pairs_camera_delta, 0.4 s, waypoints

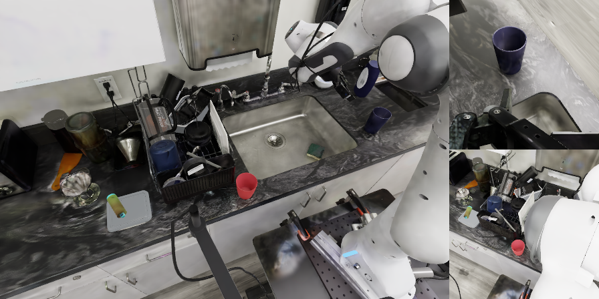R 483 -220 911, 77 50 40, -14 74 -66, 88. Camera 810, 0 -63 -78

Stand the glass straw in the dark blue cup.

position x=-155 y=+38 z=-71 rotation rx=+0.0 ry=-11.9 rz=+2.8 grip=+1
